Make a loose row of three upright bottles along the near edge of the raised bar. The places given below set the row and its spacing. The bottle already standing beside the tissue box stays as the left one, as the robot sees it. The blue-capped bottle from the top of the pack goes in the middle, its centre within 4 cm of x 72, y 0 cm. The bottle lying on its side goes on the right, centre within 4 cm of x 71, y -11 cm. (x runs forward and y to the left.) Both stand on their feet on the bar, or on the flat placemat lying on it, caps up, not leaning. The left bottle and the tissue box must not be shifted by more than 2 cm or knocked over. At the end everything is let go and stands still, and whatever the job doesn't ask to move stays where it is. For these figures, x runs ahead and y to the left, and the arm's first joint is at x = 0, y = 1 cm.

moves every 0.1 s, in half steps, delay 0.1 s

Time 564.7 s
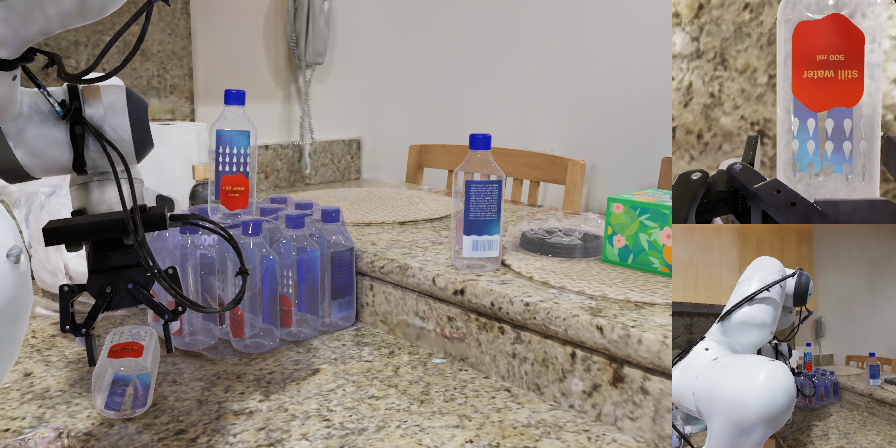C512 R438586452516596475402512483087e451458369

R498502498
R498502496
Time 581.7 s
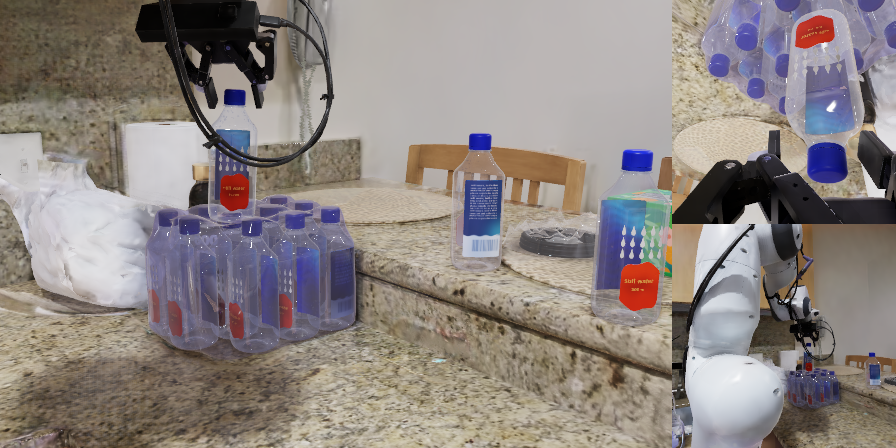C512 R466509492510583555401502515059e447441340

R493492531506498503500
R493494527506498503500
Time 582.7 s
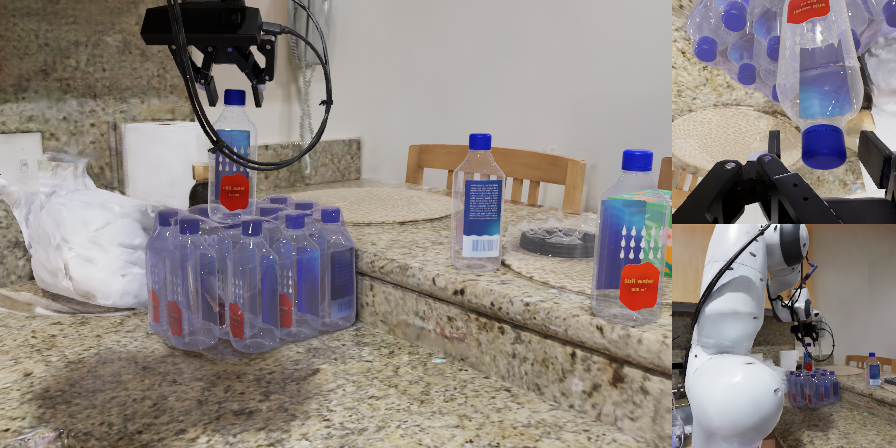C512 R466508497508582557401499514059e450442343

R501500494
R501500494
R503500494
R503500494
R503500494
R503500494
R501500494
R501500494
R500500496
R500500496
R500500496
R500500496
R500500496498500500460
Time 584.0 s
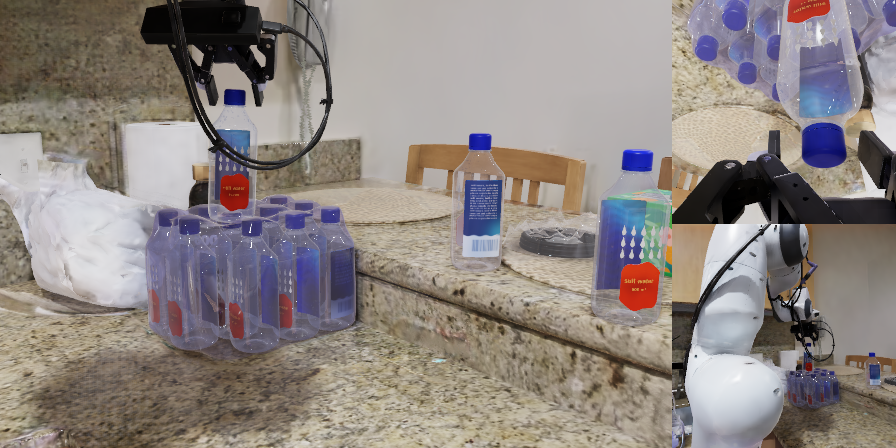C512 R466508496508582557401500514059e450442343

R500500496498500500460
R498500498498500500460
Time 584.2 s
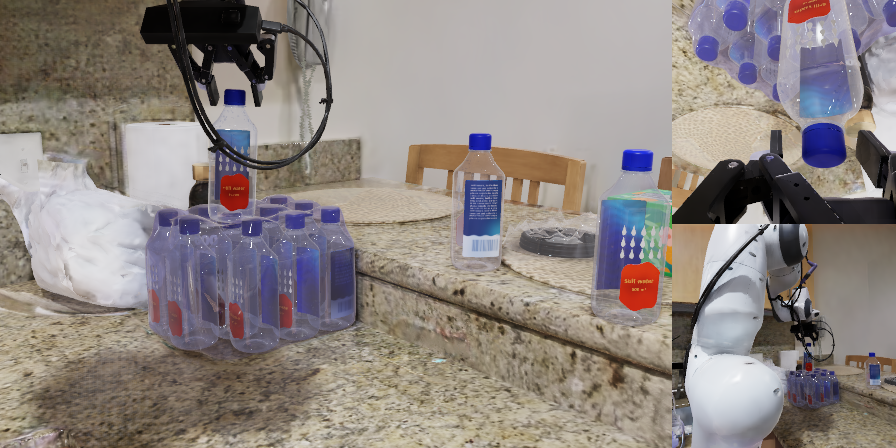C512 R466508496508582557401500514047e450442343

R498502498498500500460
R498502498498500500461
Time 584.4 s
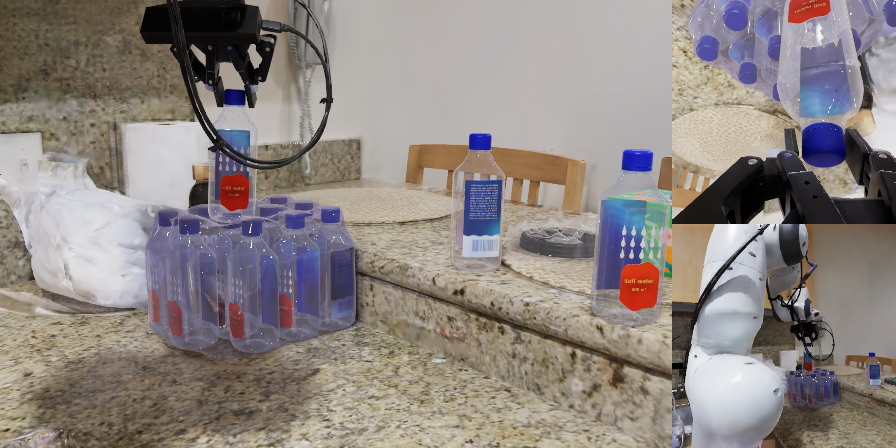C512 R466508496508582557401500514030e450442343

R500502498498500500470
R500502498498500500470
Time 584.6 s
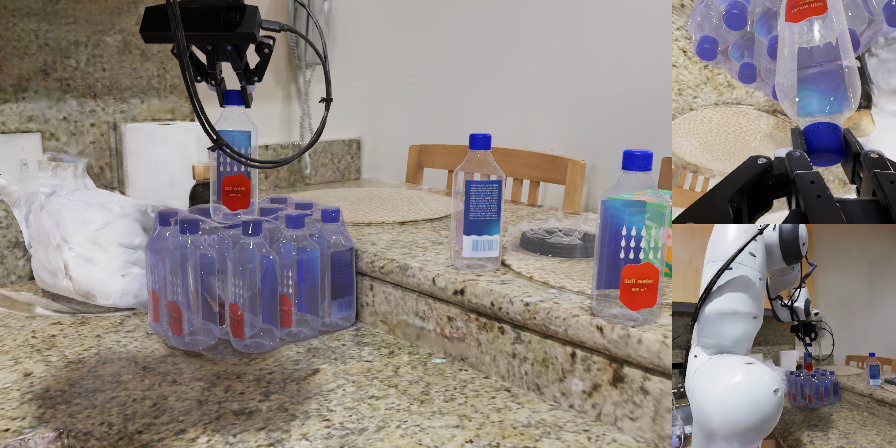C512 R466508496508582557401500514029e449442342

R500502498500500500470
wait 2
R502480498
R504460498
R533438475
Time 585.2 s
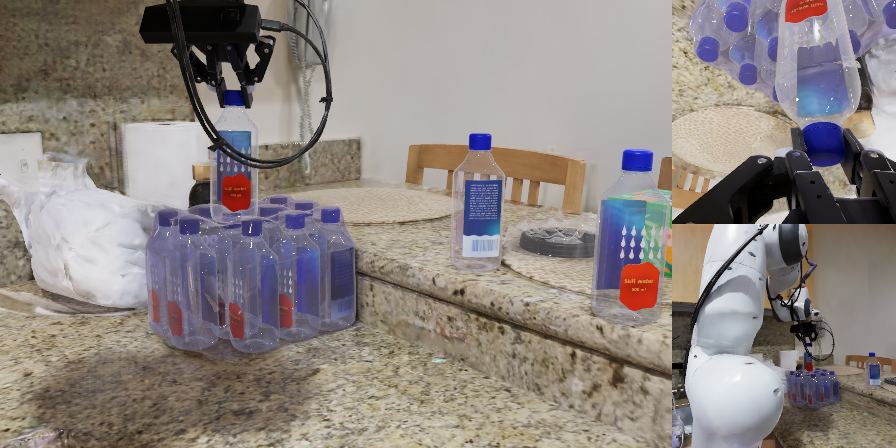C512 R466507496509582557401501514029e449441342

R561422456
R596436430500504502490
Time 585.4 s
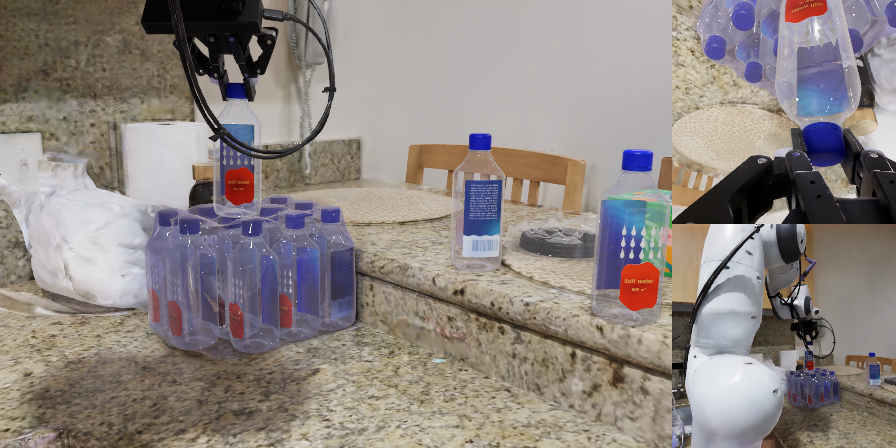C512 R469503493509582556401501515029e448441339

R620458410502510502490
R632488397502516500490
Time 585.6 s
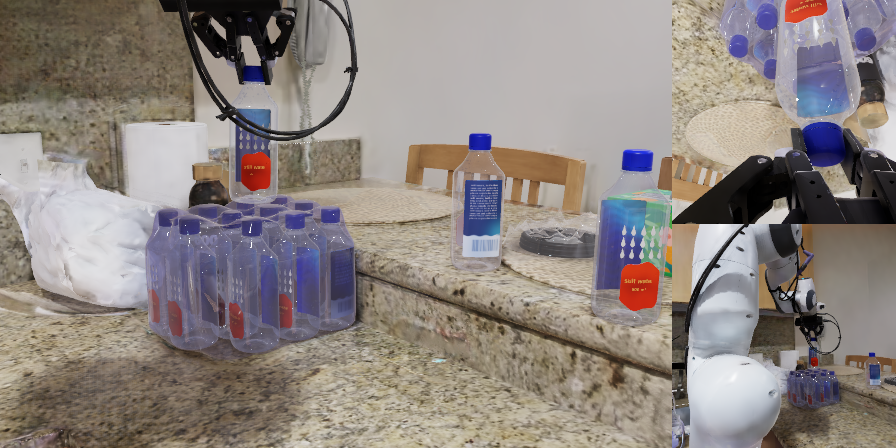C512 R478498488510582556401500517029e446439336

R634508391502520500490
R632516389500522500490
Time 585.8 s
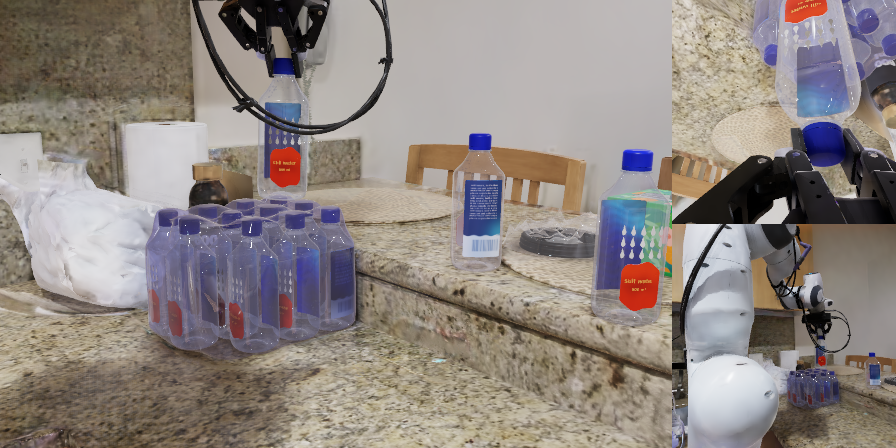C512 R489499480513583555402500522029e444438332

R632514391502524500490
R634512393504524500490
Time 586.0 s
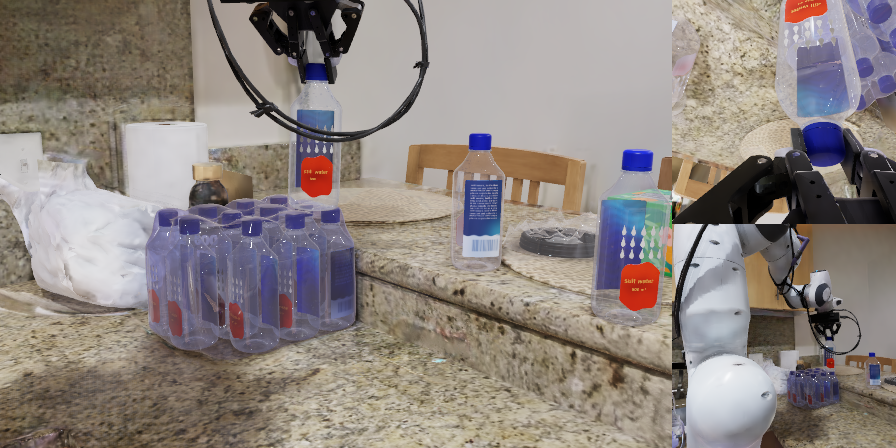C512 R500500471516583553404501528029e442438329

R634510397506524501490
R640512410506524501490
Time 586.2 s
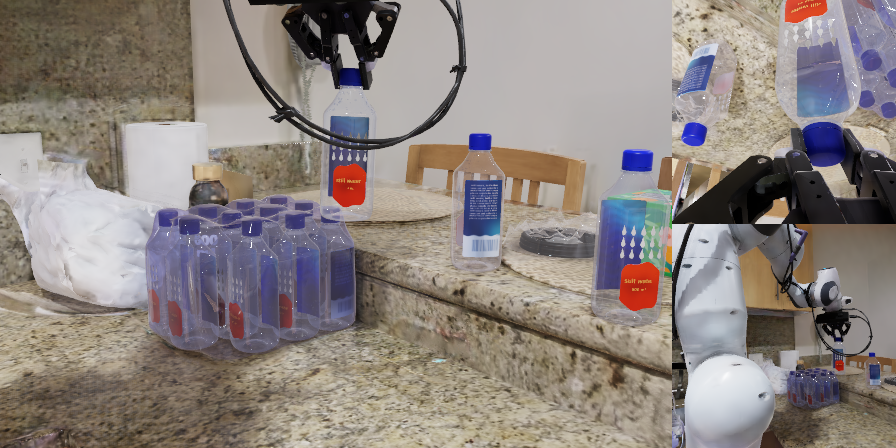C512 R511502463519584551406501534029e441437326

R647514423506524499490
R656520452508520499490
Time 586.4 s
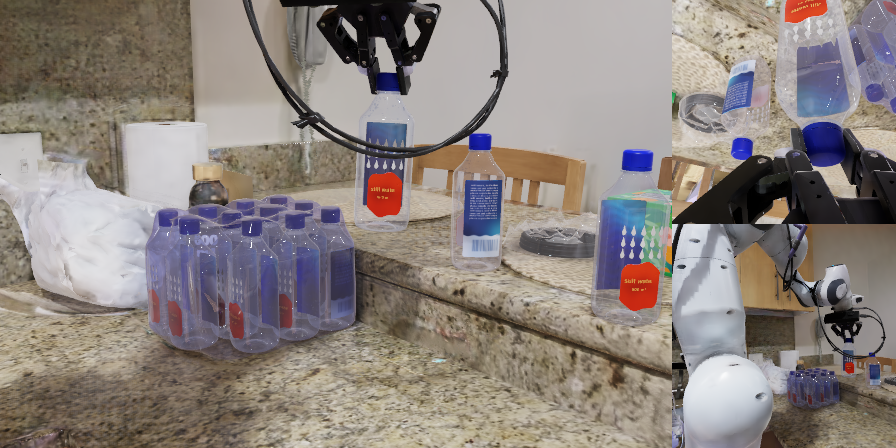C512 R521503455522584549409501541029e441437325

R665526477508516499490
R668538508508508499490
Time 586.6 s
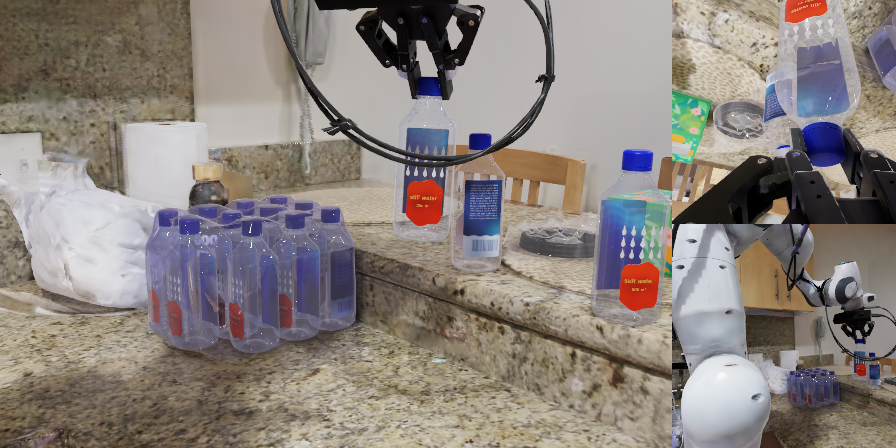C512 R532505449526584548411501546029e444437326

R673548534508502499490
R654560548508498499490
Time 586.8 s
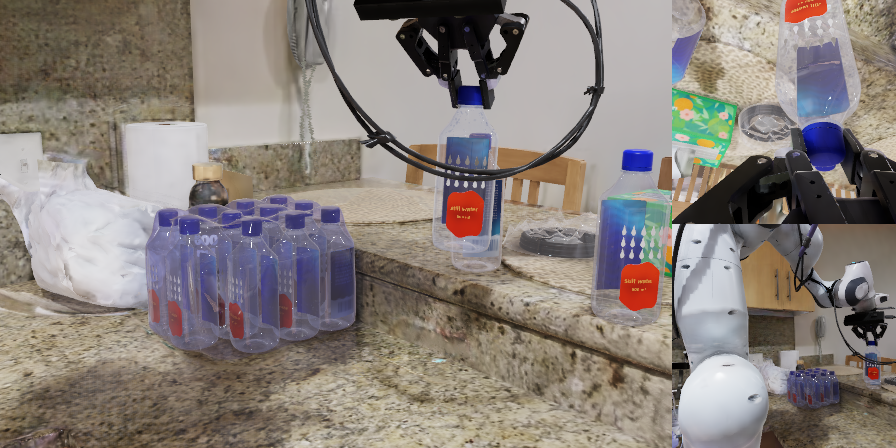C512 R543508447527584547412501548029e449438328

R633570554508498499490
R591568552508498499490
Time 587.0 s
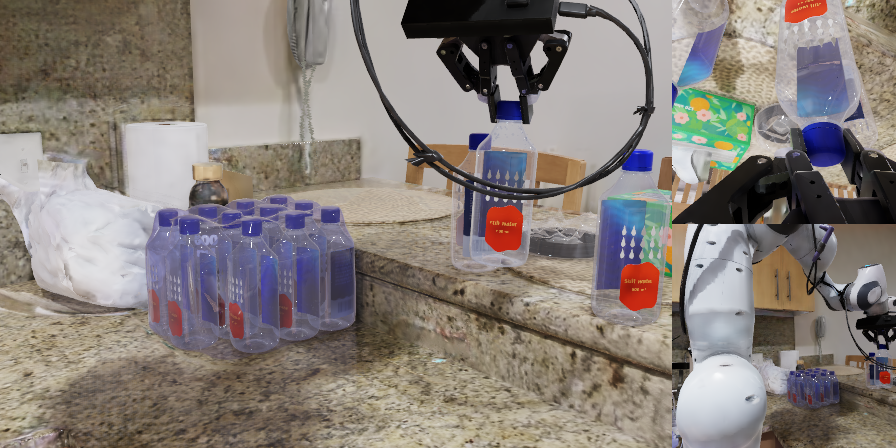C512 R553513448527584547412501548029e456440332

R557560546508498499490
R534534540506498499490
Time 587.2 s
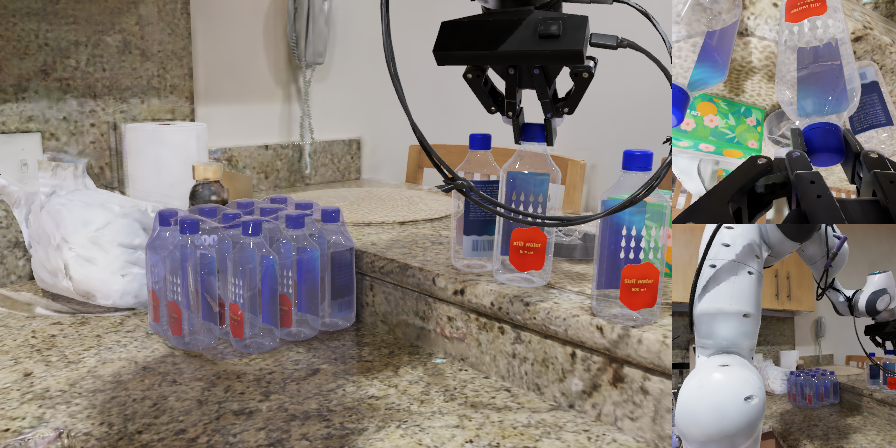C512 R557519450526584547412500548029e461441335

R522512535506498499490
R519496530506498497490
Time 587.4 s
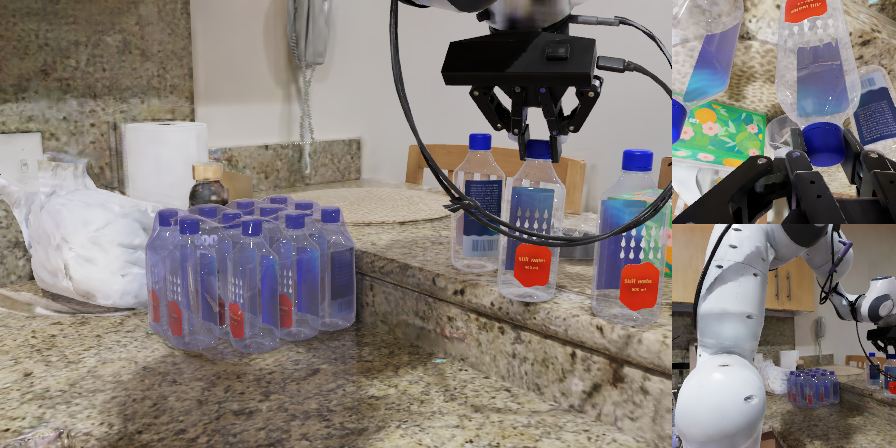C512 R558522450526584547412500547029e463442336

R517492530506498497490
R515496528506498497490
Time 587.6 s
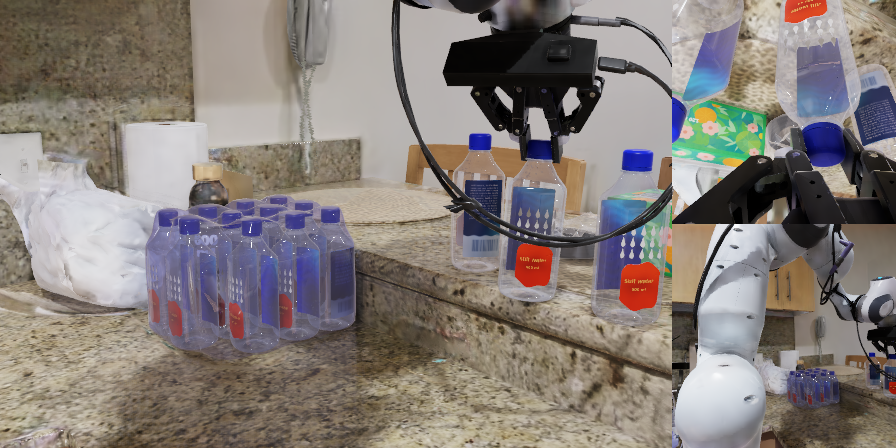C512 R559521450526584548412500547029e463442336

R513498526506498497490
R512502523506498499490
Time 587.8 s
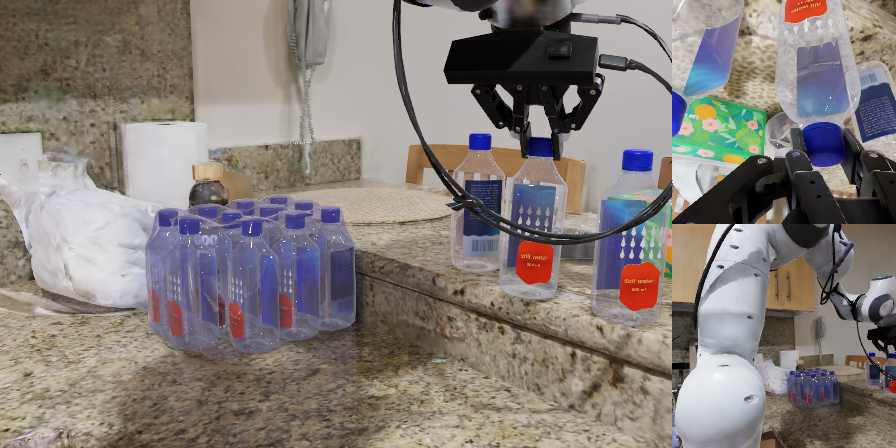C512 R559520451526583548412501547029e464443336

R510504519
R509502511
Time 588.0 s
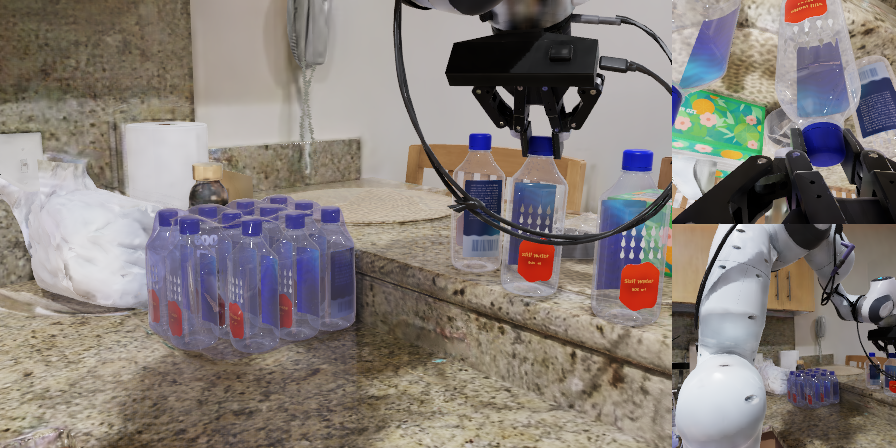C512 R560521453526583550411500546029e465443337

R506500505
hold
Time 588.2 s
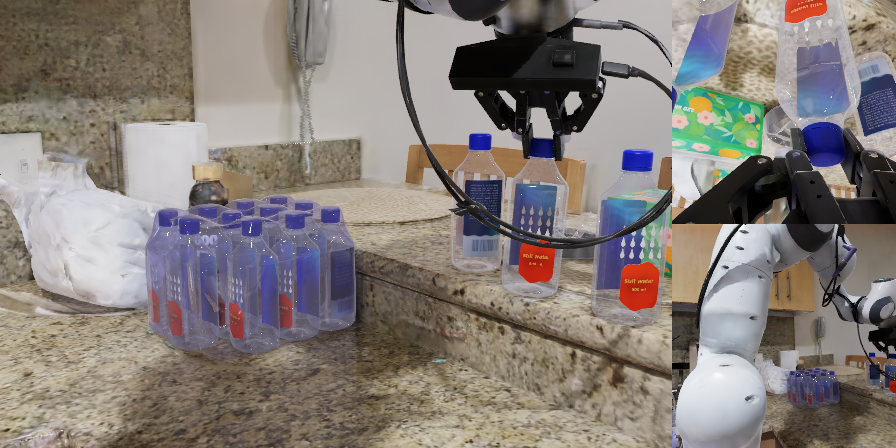C512 R560521454526582550411500546029e466444338

R498496498
R496498496
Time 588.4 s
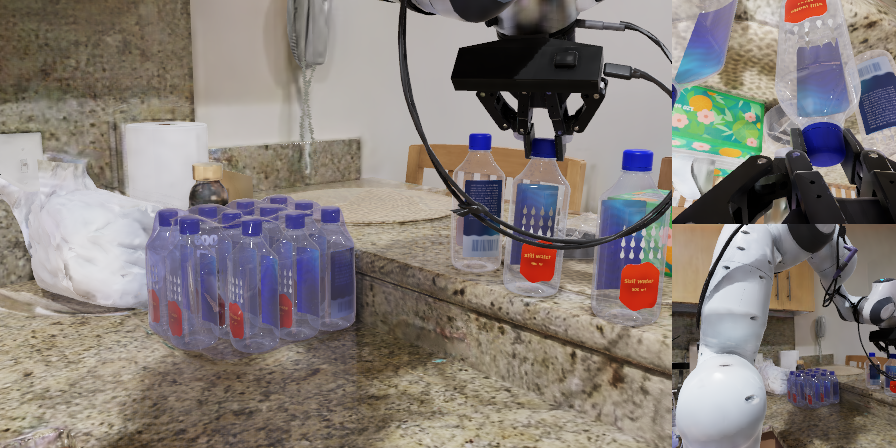C512 R561521454526582551411500546029e466444338

R496498496
R496500496
R496500496
R496500496
R496500496
R496500496
R496500496
R496500496
R496500496
R496500496
R496500496
R496500496
R498500496
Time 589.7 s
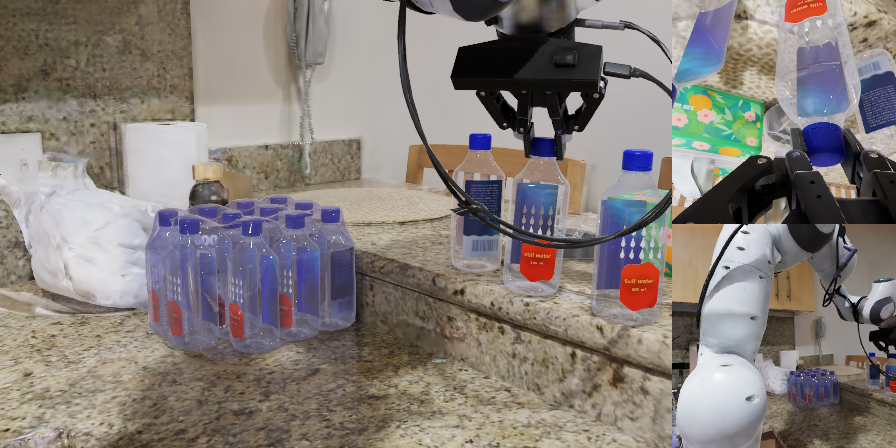C512 R560521454526582551411500546029e466444338

hold
hold
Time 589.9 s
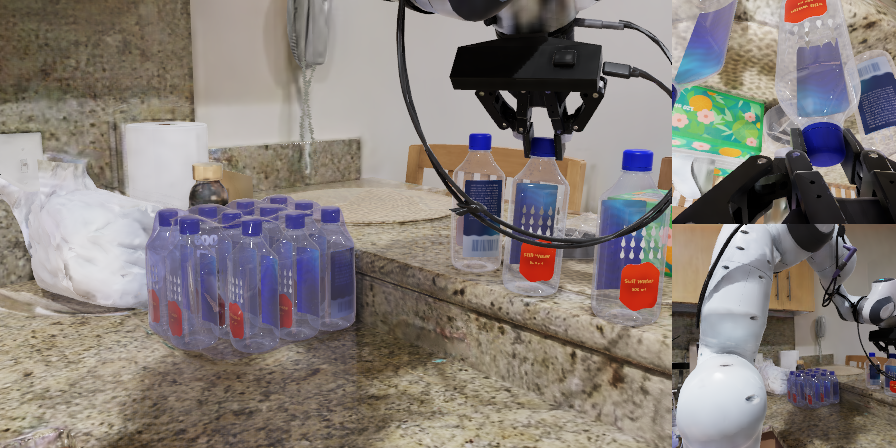C512 R560521454526582550411500546029e465443338

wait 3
R500506500
R500512500
R500514500
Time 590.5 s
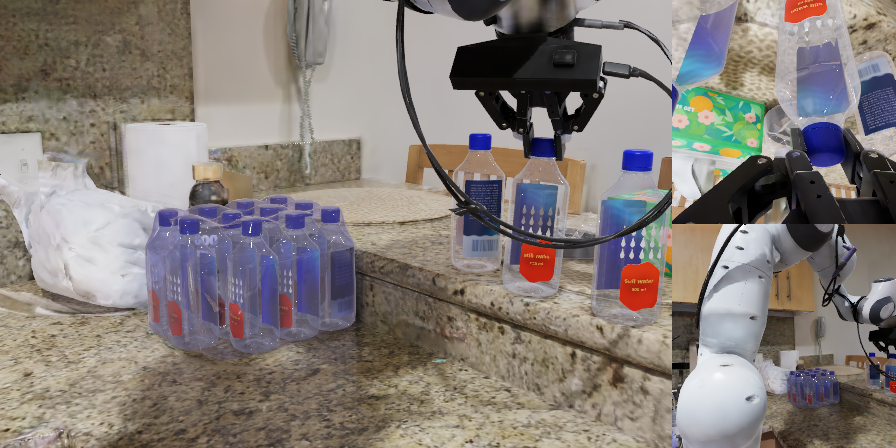C512 R560521454526583550411500546029e465443337

R502516502
R502518502
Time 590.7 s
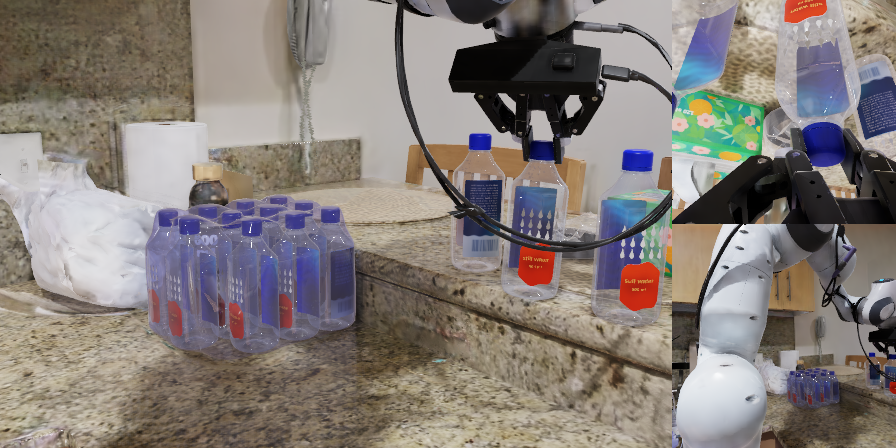C512 R560522453526583550411500547029e465443337

R502522502
R502528502
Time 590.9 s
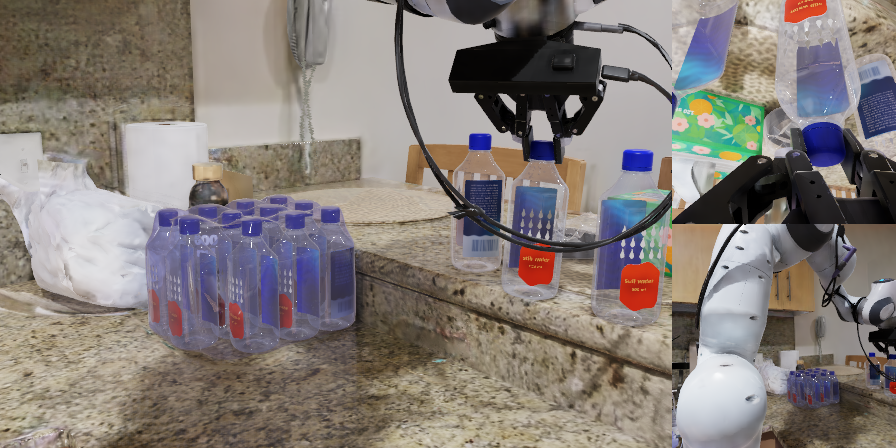C512 R560522453526582550412500547029e465443337

R500500500
hold
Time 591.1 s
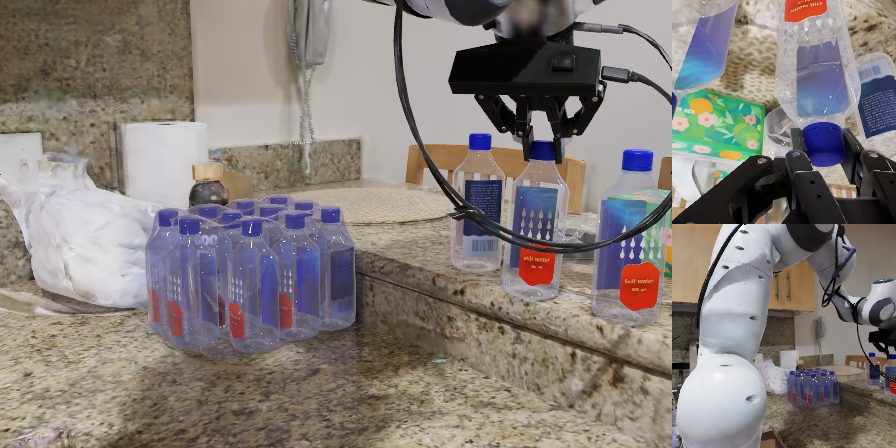C512 R560522454526582551412500547029e465443337

hold
hold
R500500500500500500540
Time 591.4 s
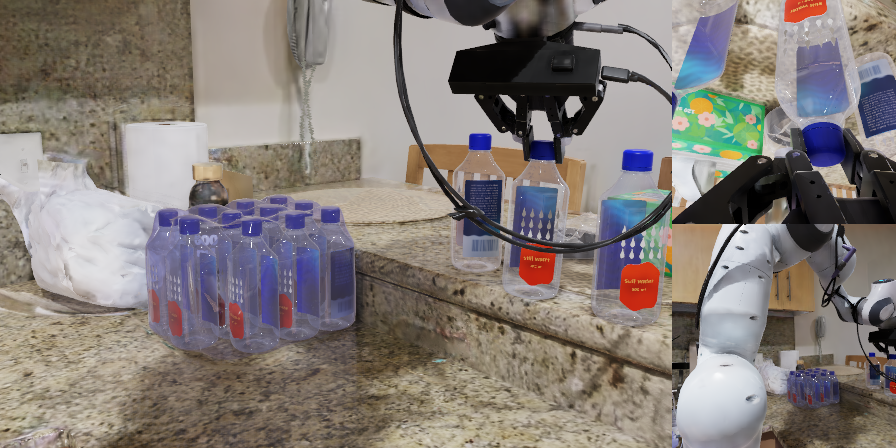C512 R560522454526582551412500547029e465443337

R500500500500500500540
R500500500500500500540
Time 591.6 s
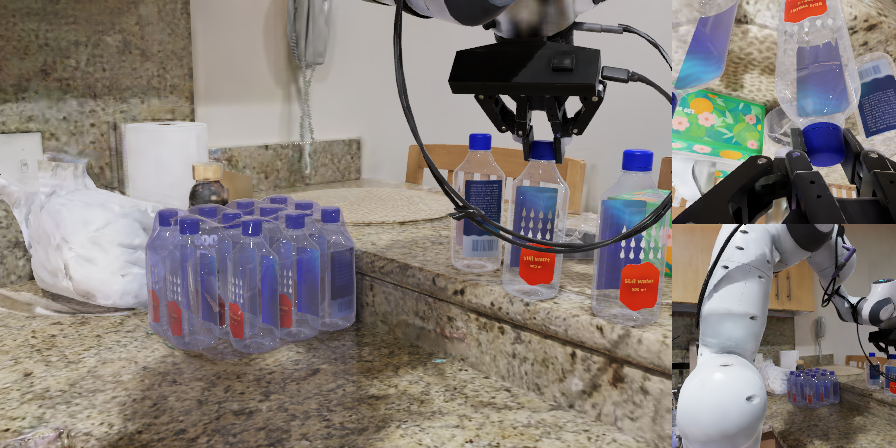C512 R560522454526582551412500547037e465443337

R500498498500500500540
R493482489500500500540
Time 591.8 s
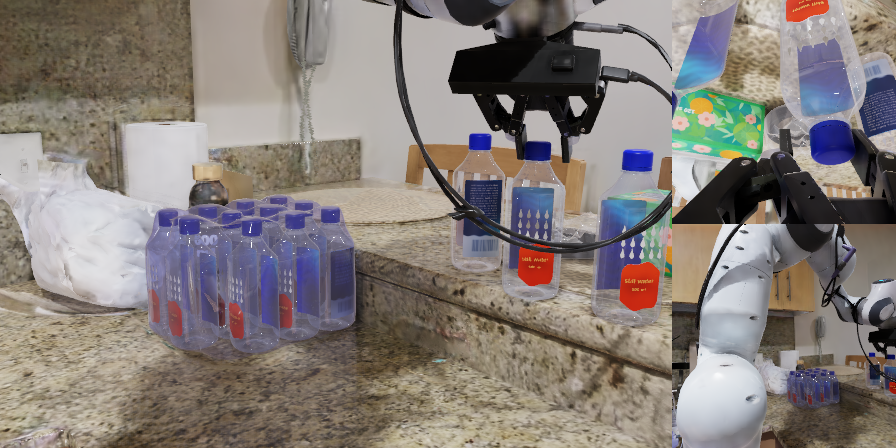C512 R560522454526582551412500547054e465443337

R488466479500500500533
R478436457500500500524
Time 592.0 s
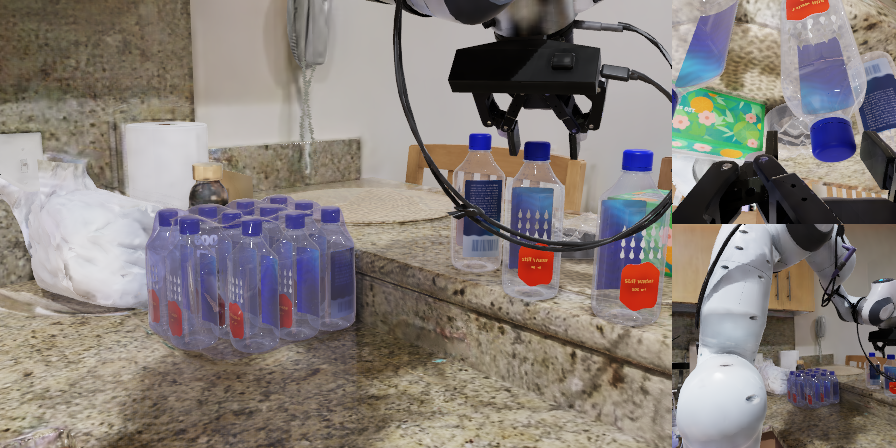C512 R560520453527582551412500547071e464443337

R468410438498500502516
R463400428498500502507
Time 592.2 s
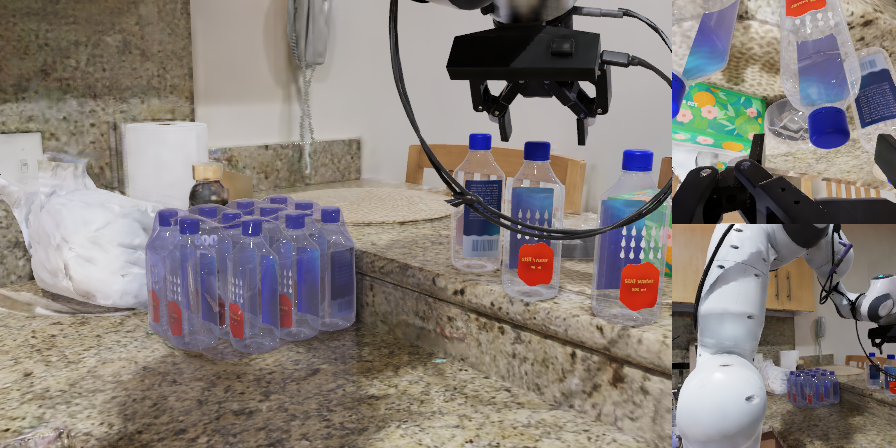C512 R559515451527582551412500547087e461441334

R460398425
R464422438
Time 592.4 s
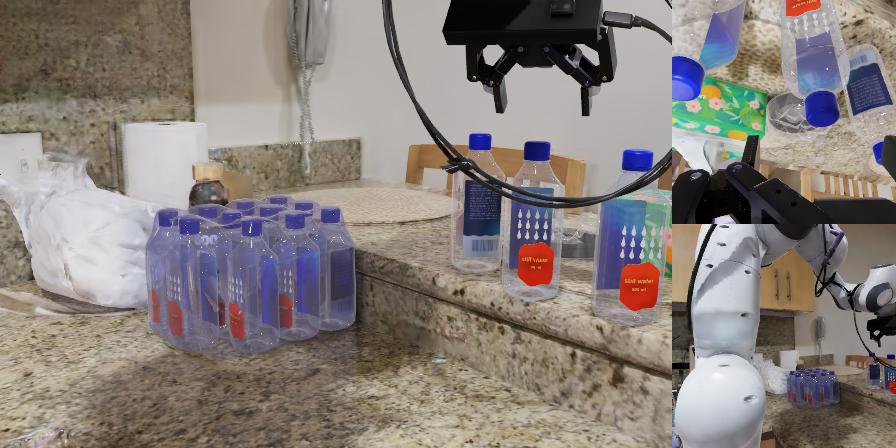C512 R556506446527582551412500547087e456439331

R471446451
R481476468
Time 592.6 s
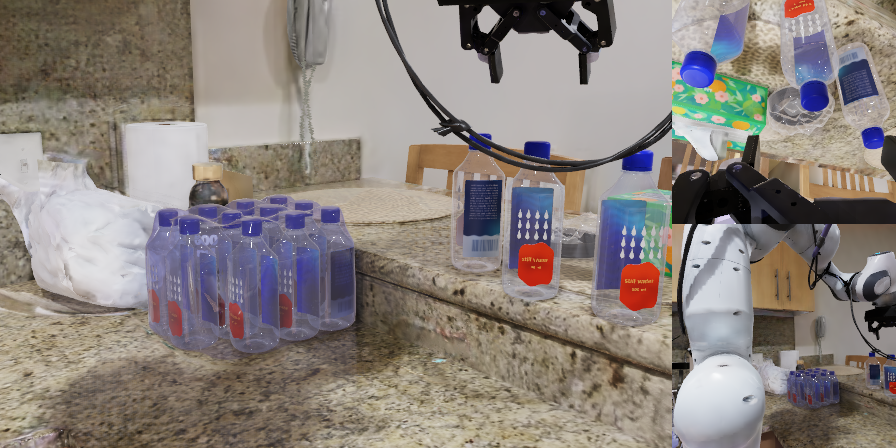C512 R554499442527582551412500547087e451438327

R492496483
R499506492
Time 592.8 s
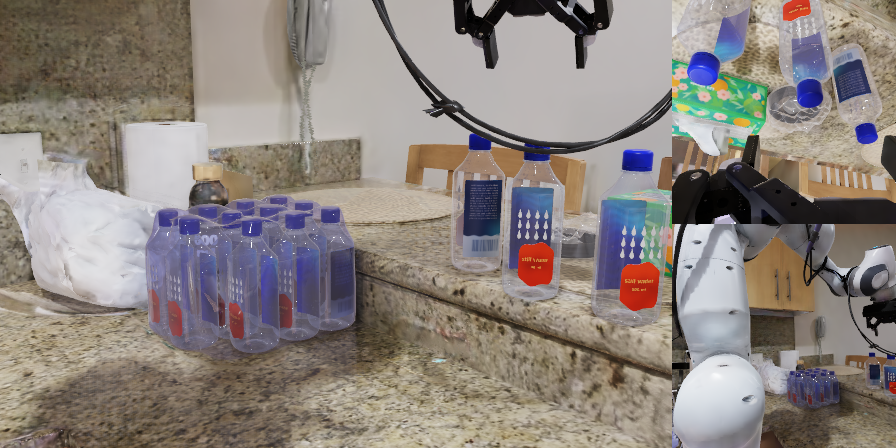C512 R552498440527582551412500547087e449438326

R502510496
R504508496
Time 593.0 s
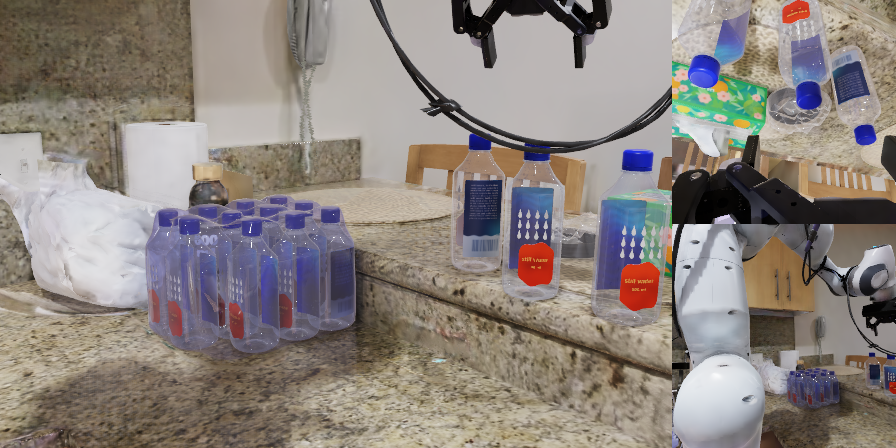C512 R552498440527582551412500547087e449437326

R504504498
R504502498
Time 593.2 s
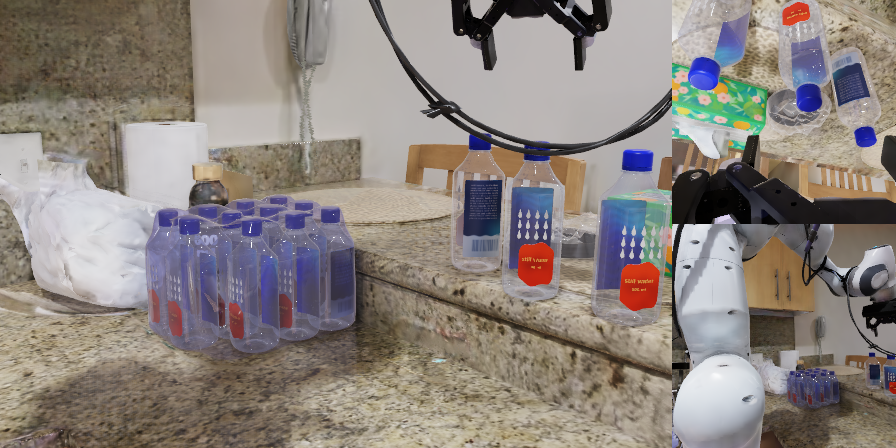C512 R552499439527582550412500547087e449437326

hold
hold
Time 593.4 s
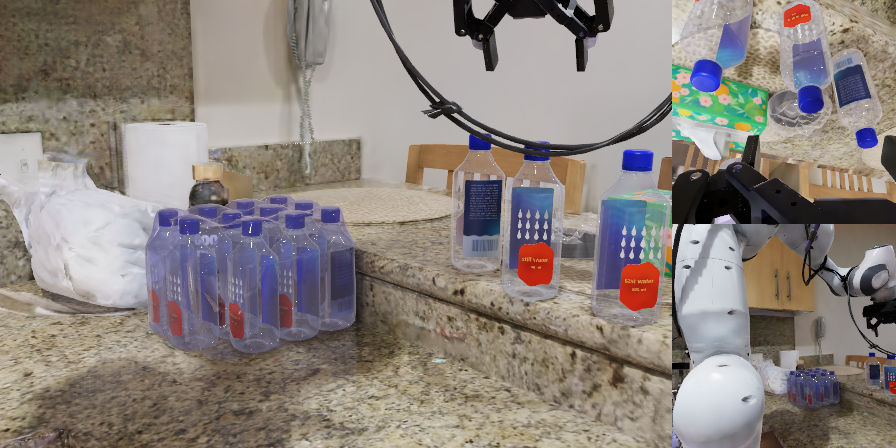C512 R553499439527582550412500547087e449437326

R502500504
R501500506
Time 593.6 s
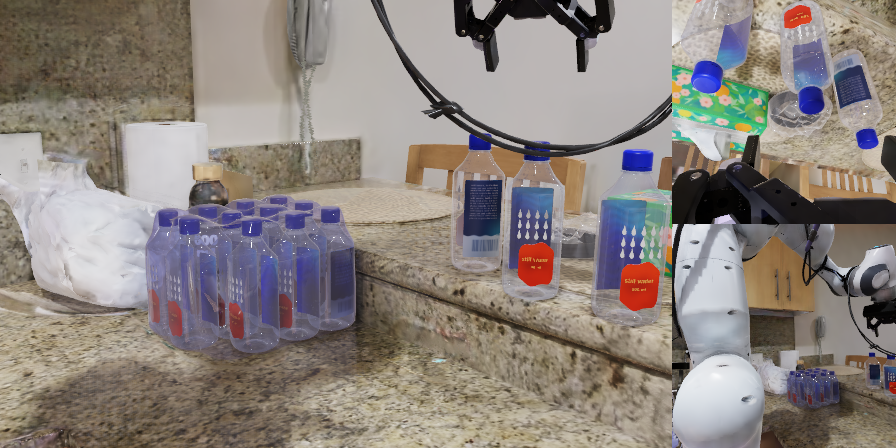C512 R553499439526582550412500547087e449437326

R501500506
R501500506
R502500504
R504500504
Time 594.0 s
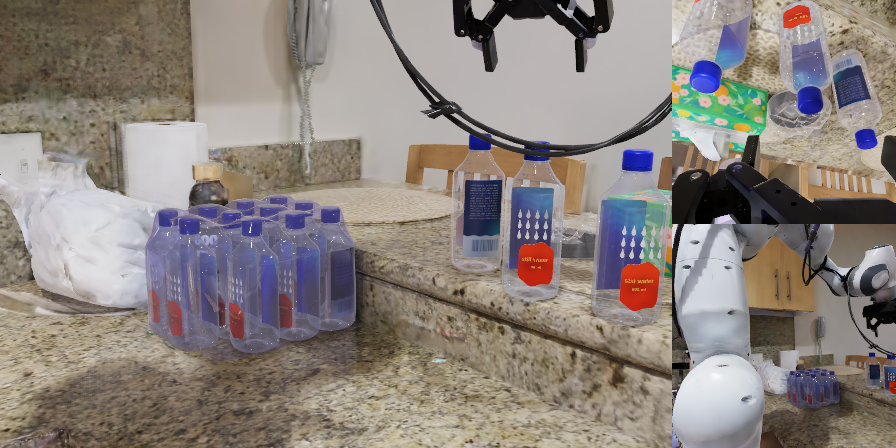C512 R552499439526582550412500547087e449437326

R504500502
R504500502
R502500502
R502498502
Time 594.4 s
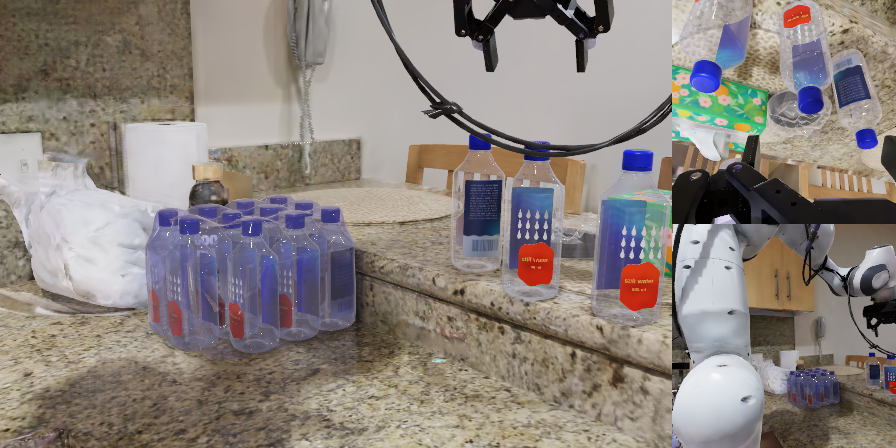C512 R553499439526582550412500547087e449438326

hold
hold
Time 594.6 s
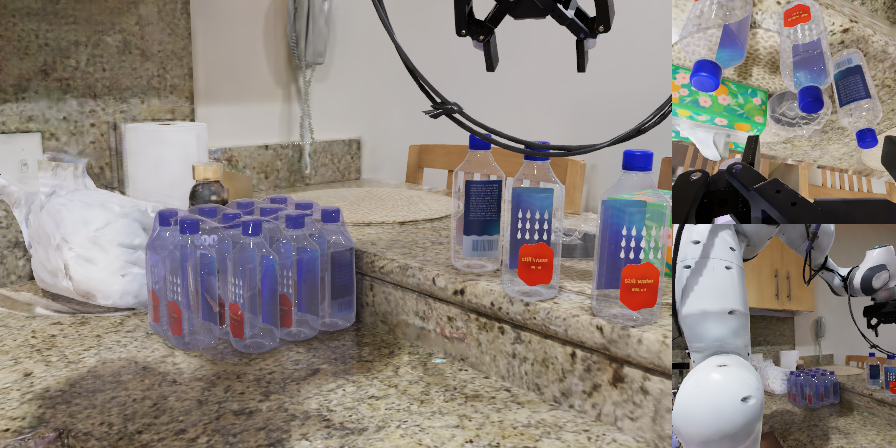C512 R553499439526582550412500547087e449438326

hold
hold
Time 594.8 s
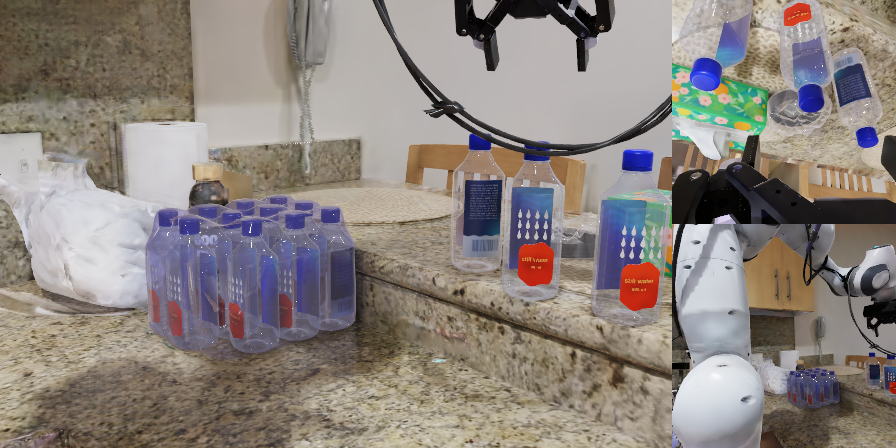C512 R553499439526582550412500547087e449438326

hold
hold
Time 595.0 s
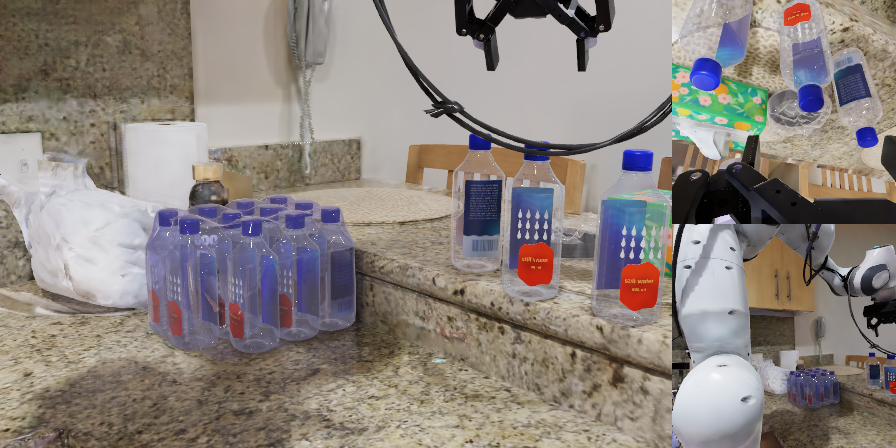C512 R553499439526582550412500547087e449438326

hold
hold
